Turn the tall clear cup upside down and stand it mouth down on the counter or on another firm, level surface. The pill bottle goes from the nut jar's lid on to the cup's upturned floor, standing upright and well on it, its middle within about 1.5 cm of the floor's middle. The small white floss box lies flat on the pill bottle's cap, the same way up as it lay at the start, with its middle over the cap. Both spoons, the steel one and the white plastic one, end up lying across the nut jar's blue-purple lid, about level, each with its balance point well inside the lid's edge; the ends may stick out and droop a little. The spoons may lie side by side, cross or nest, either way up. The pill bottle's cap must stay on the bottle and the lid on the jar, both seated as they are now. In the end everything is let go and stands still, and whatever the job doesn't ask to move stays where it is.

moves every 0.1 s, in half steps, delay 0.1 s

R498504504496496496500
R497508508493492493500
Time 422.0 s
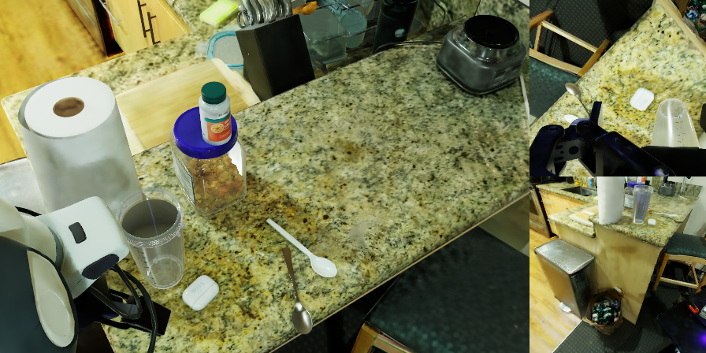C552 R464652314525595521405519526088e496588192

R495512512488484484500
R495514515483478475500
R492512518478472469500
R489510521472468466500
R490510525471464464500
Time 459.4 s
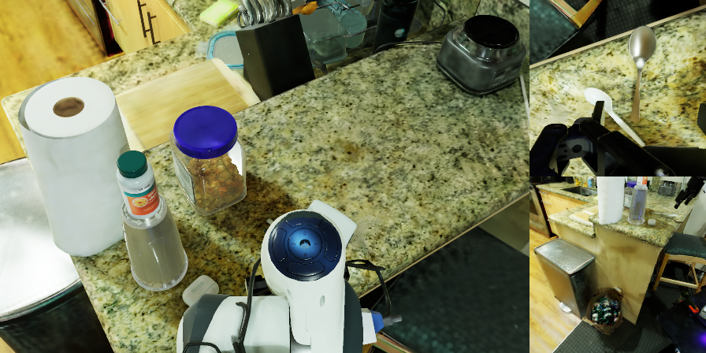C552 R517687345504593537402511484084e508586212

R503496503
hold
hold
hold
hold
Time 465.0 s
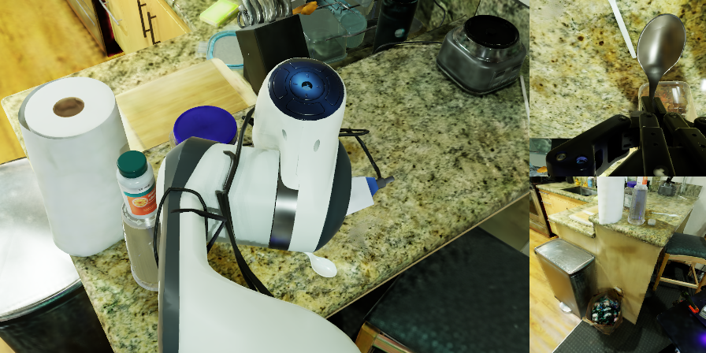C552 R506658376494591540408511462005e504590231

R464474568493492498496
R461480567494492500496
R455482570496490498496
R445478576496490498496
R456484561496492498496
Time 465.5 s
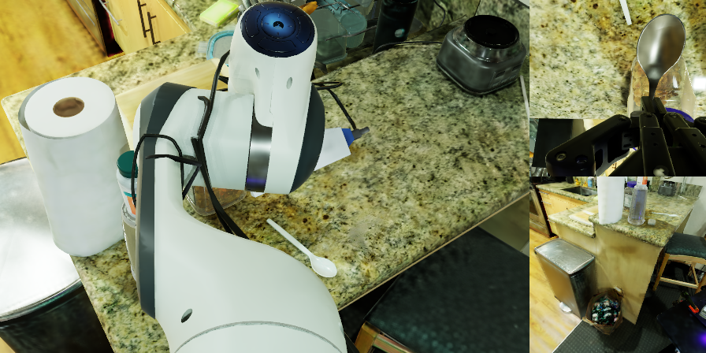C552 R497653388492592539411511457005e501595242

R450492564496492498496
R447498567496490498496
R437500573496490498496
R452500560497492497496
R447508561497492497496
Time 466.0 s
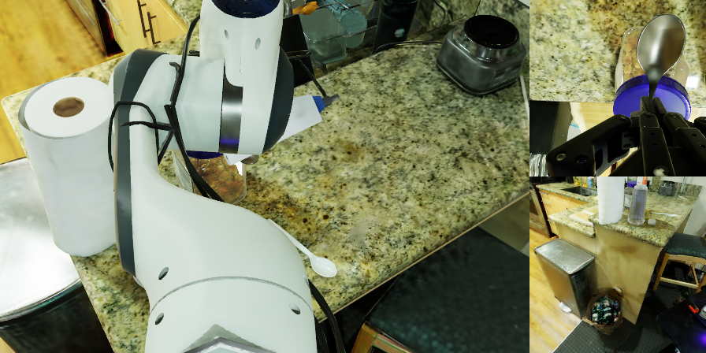C552 R487652397490592538413510451005e498601253

R443516562497492497496
R434520565497490497496
R448516555497492497496
R452522551497494497496
R458524546499494499496
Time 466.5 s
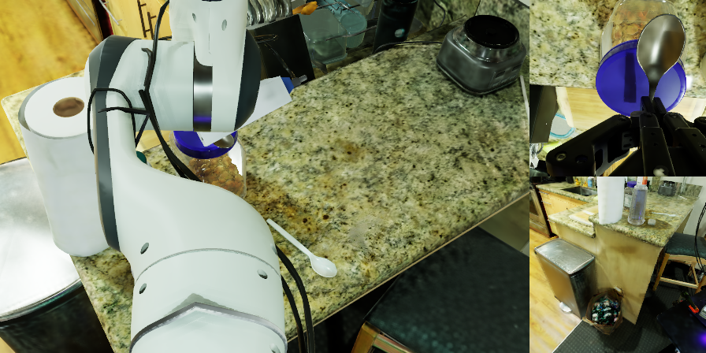C552 R477655406488592537416510447005e496610263

R461522540
R463522533499496499496
R473522524
R484524515
R491522508
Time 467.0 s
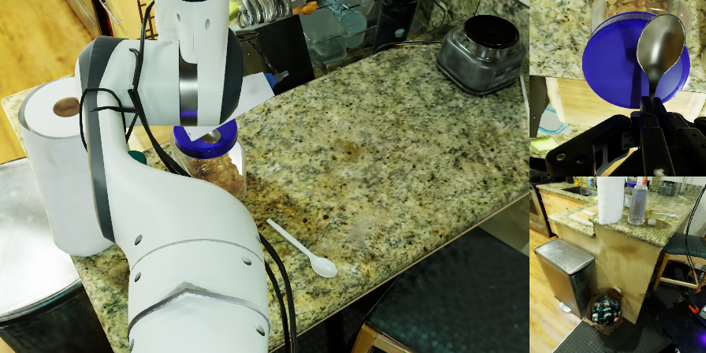C552 R472659411487592537417510445005e494616268

R495522507
R497520506
R497522506
R496522504
R496516504
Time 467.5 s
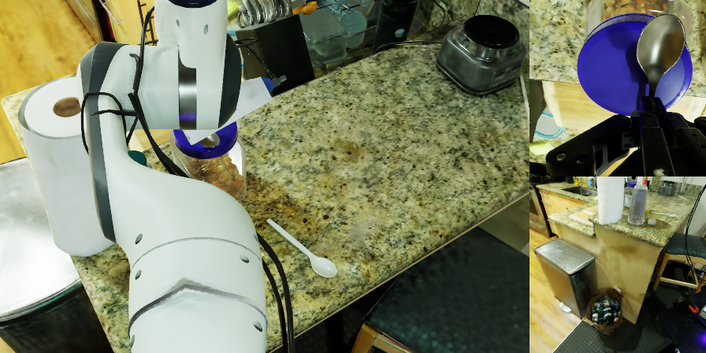C552 R472662411487593536417510444005e494617269

R496512504
R496508504
R496508504
R496508504
R497506503
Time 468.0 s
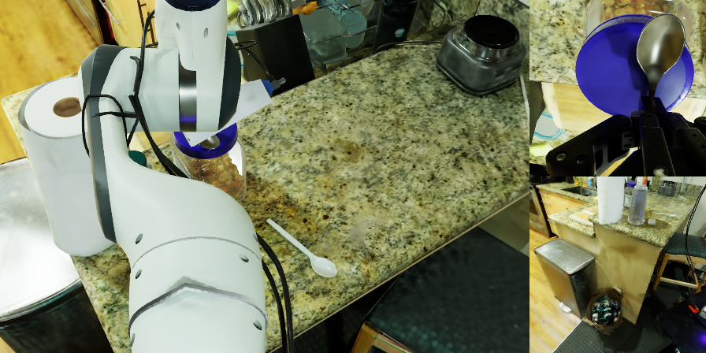C552 R471663411487592536417510444005e494617270

R499504501
hold
hold
R504500502
R504500502
R504500502
R504500502
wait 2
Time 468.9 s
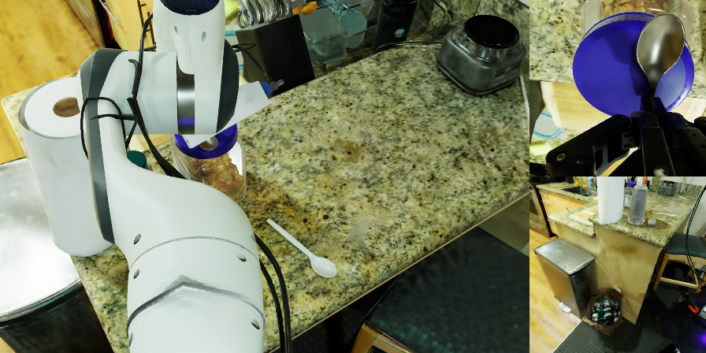C552 R471664412487592536417510444005e493617269

hold
hold
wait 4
R500498500500500500520
R500498500500500500520
R500498500500500500519
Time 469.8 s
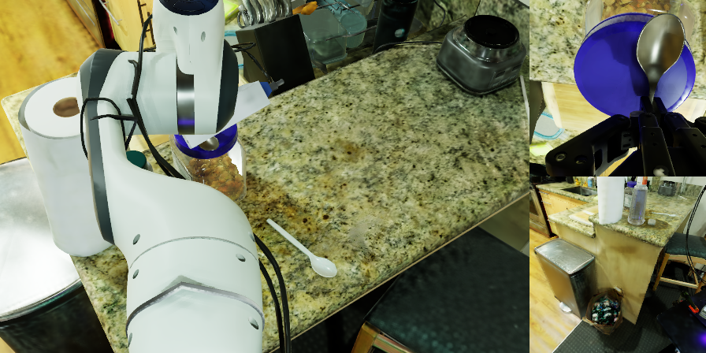C552 R471664412488592536418511444016e493617269

R500498500500500500508
R502480493
R505462485
R519442467499498501500
R534428448497498503500
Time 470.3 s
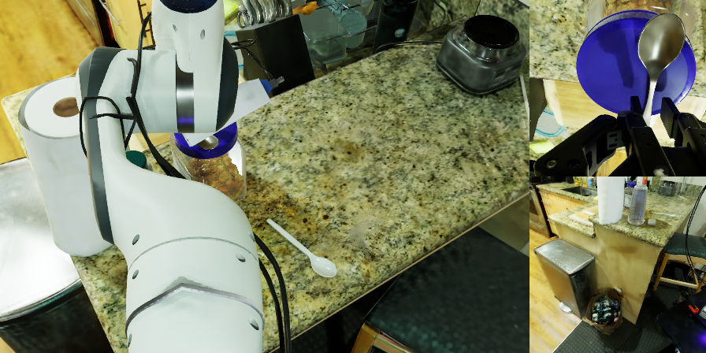C552 R471661412488592538418512445024e494616268

R556446428497496506500
R571472414495492507500
R576498405494490508500
R573518405495488510500
R566530406498488510500
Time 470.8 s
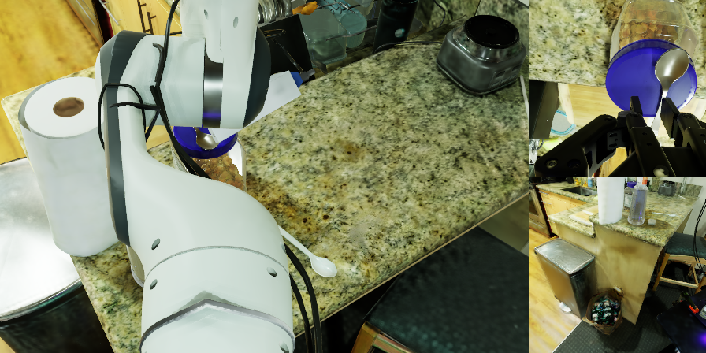C552 R485654404487592537418511444024e498607260

R559536407499488511500
R554542408501488513500
R553544409501488513500
R553544412502488511500
R551546413502488511500
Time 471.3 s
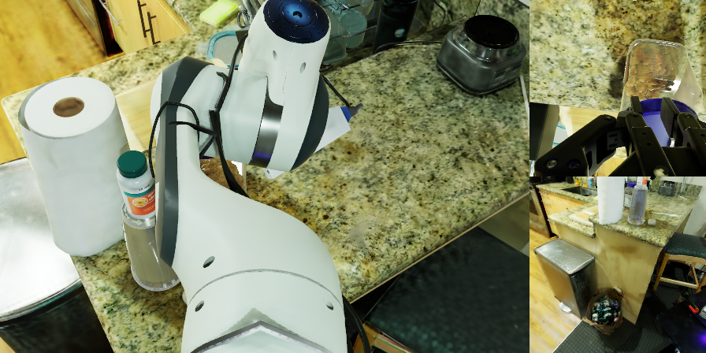C552 R499661393482591536419507441024e503599250

R550546418504488510500
R547546420504488510500
R548548422504488510500
R548550425505488512500
R548550427505488512500
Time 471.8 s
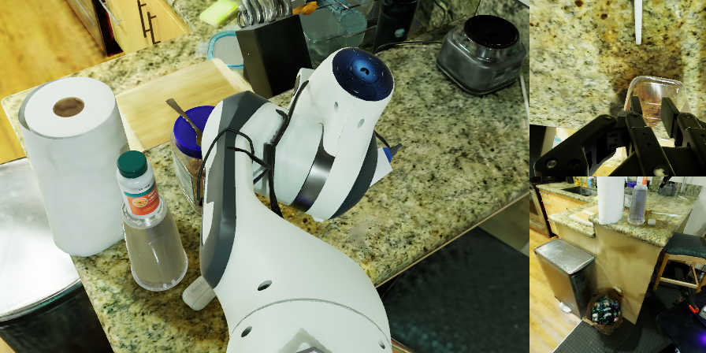C552 R511671383476590535422504438024e507595244

R549550429507490510500
R549550432505490509500
R543548434505490509500
R528534448505492506500
R521528454505492506500
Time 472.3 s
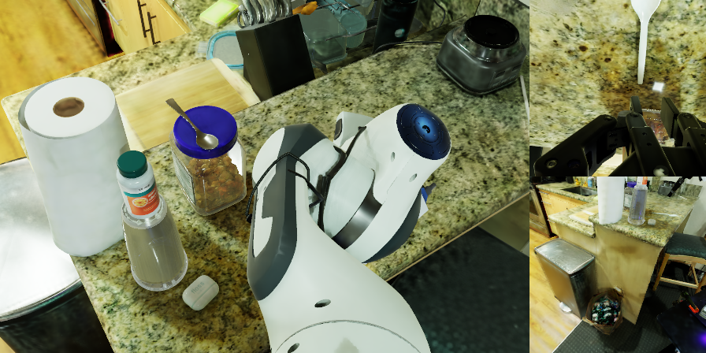C552 R523681375471589535424501435024e510594240

R513522461505494506500
R510520464505494506500
R510518467507494505500
R510516469507494505500
R506512471507496505500
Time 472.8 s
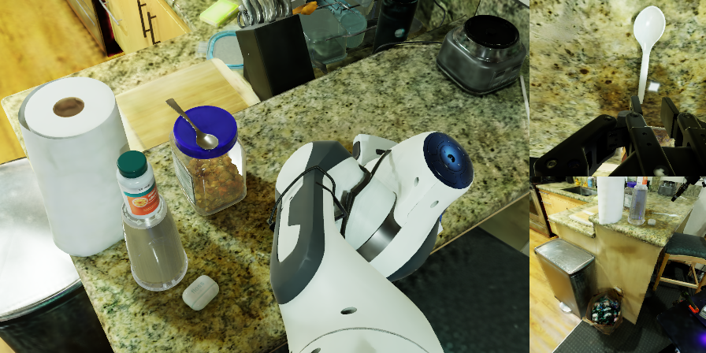C552 R527686371469589534426500433024e511594240

R503508473505496506500
R503506476504496504500
R503506476506496503500
R501506477506496503500
R497504479506496503500
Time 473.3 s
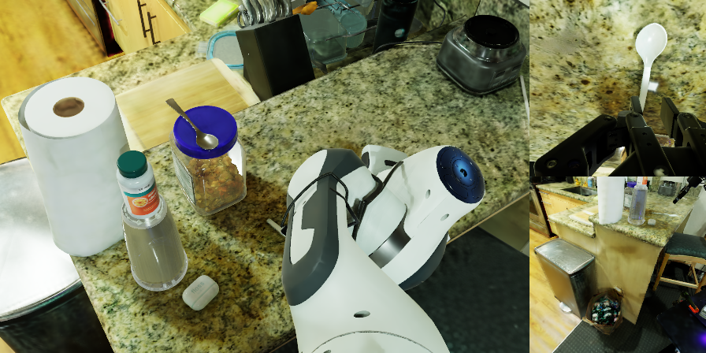C552 R529688369468588535426500432024e512594240

R494500481504496504500
R494496484506498503500
R492496485506498503500
R492496485506498503500
R492496485506498503500
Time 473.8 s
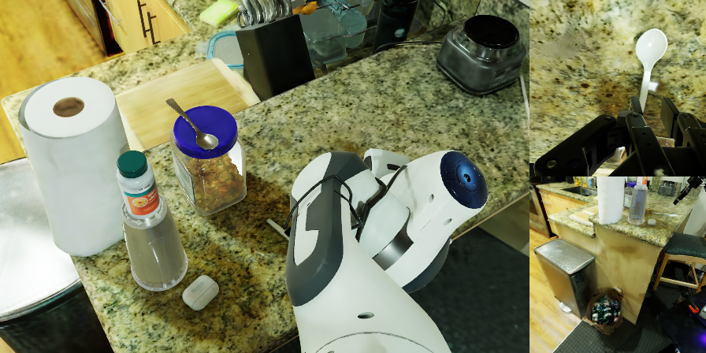C552 R529689369467588535427500432024e512594239

R492494485
R495494488
R493494493
R494498497
hold
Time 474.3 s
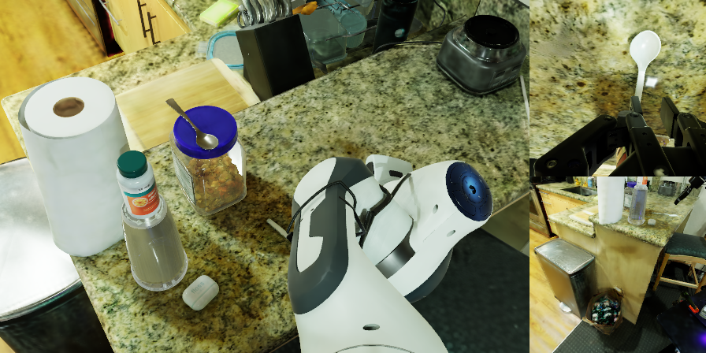C552 R529688366466587536427500431024e512593237

R498502504
R501502504
R503502506
R504502504
R501502504
R501502504
R501502504
R501502504
R501502504
R501502504
R501502504
R501500504
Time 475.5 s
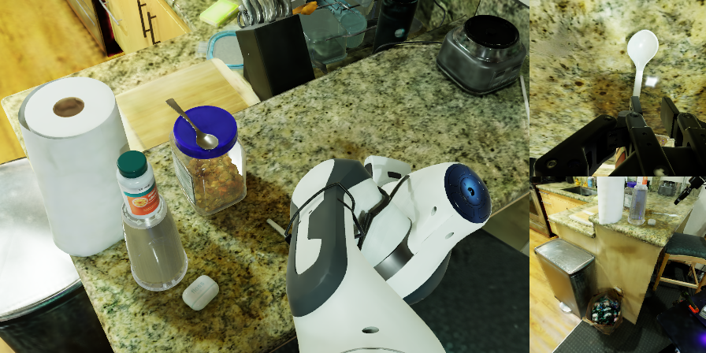C552 R528688366466587536427500431024e511592237

R501500504
R501498504
R501498504
hold
hold
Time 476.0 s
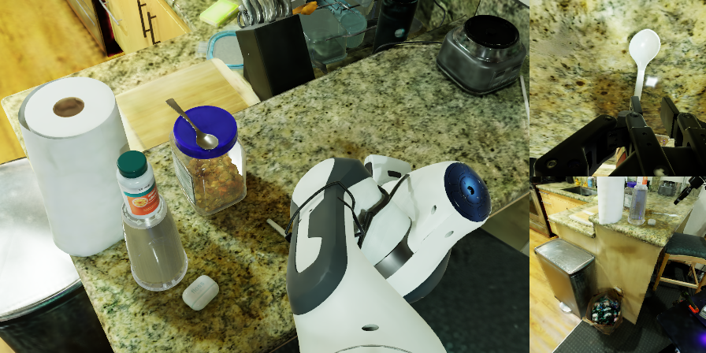C552 R529688367466587537427500431024e512593237

hold
hold
hold
R488526511499500501513
R478550520499500501513
R470570530499500501511
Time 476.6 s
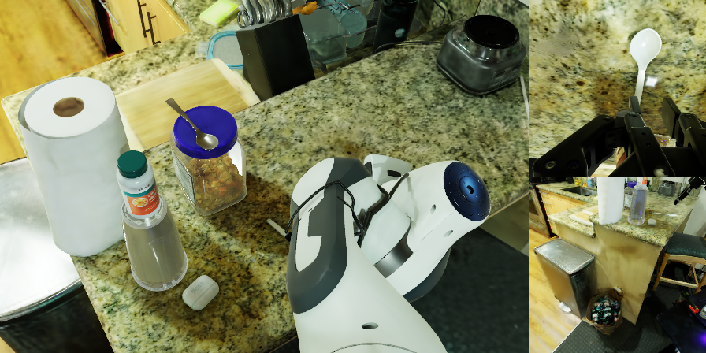C552 R528690367466587536427500432036e512593239

R476558527
R479554527
R483544526
R485536525
R485532522
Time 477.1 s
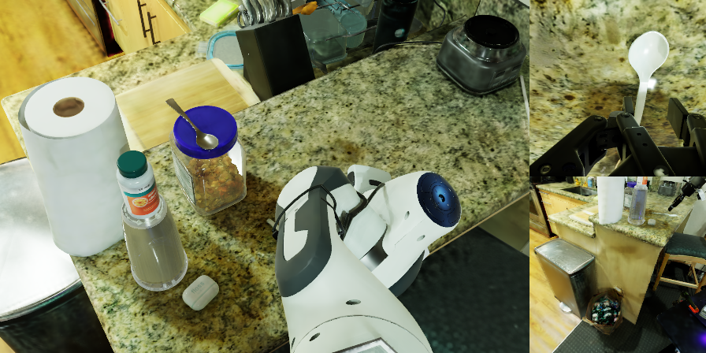C552 R524701371465587535427498432037e512596245

R486528521
R486524518
R489520515
R491518514
R489516512
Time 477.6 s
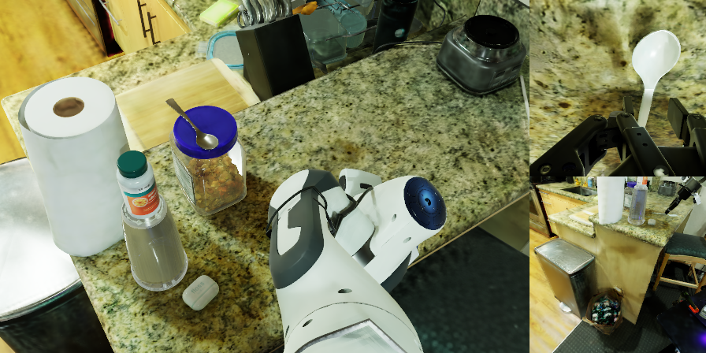C552 R522706374465587535427498432037e512598249

R489516512
R491512511
R494508508
R495504507
R497500506
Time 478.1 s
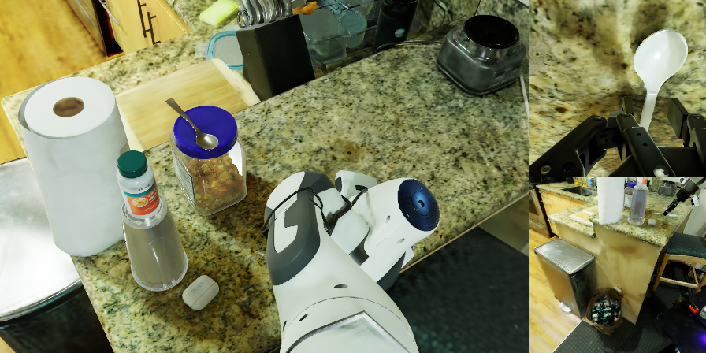C552 R521708375465587535427498432037e512599250

R496500504
R496500504
R497500503
hold
hold
hold
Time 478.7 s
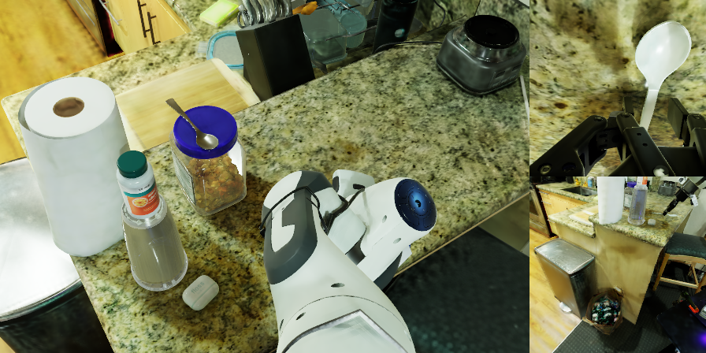C552 R520708376465587536427499431037e512600250

R503500497
R503500497
hold
hold
hold
hold
